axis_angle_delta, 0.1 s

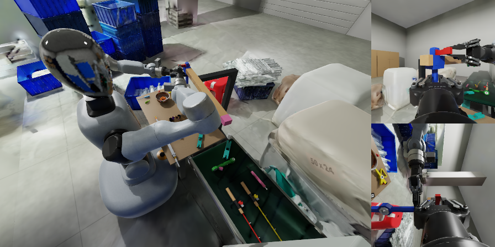R 492 239 808, 47 88 0, 0 0 100, 18. L 544 241 732, 59 -80 9, -80 -59 0, 20. Camera 75 -585 1304, 32 57 -76, 87 -49 0

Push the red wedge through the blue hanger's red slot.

right position: 0.8 -0.4 -0.1; rotation: 0.01 -0.01 -1.00 0.9; gripper: 0.0
left position: 0.0 0.0 0.0; gripper: 0.0
